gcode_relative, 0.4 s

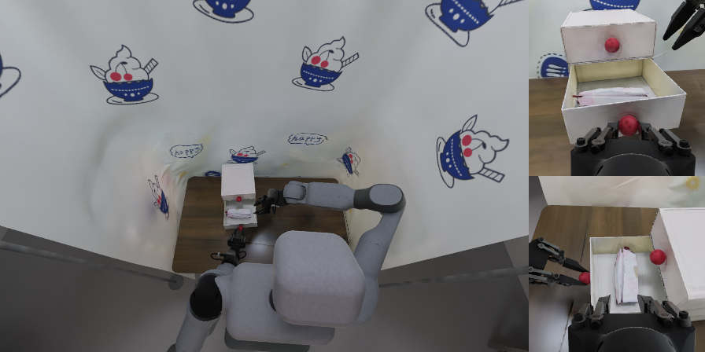R 405 117 217, 0 58 -82, 100 7 5, 41. L 322 191 122, 88 -7 -47, -7 -100 0, 29. Camera -10 60 1362, 47 2 -88, 6 -100 2

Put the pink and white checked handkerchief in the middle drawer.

T1 G91 G1 X0.7 Y-7.8 Z3.7 A0.0 B0.0 C0.0 S42.3
T2 G91 G1 X0.0 Y0.0 Z0.0 A0.0 B0.0 C0.0 S18.0
